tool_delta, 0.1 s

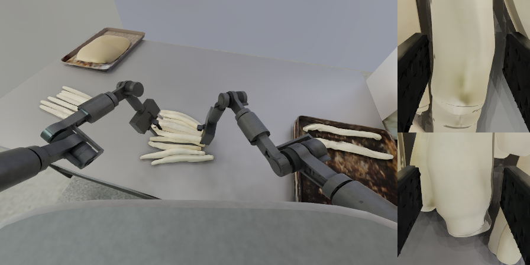R 13 769 521, -24 97 8, 20 -3 98, 41. L -243 780 584, 27 96 -1, -39 10 -92, 37. Base. Camera 808, -1 81 59, 100 1 0

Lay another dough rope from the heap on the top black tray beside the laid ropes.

R500500502500500500499 L500500502500500500499 B500500500
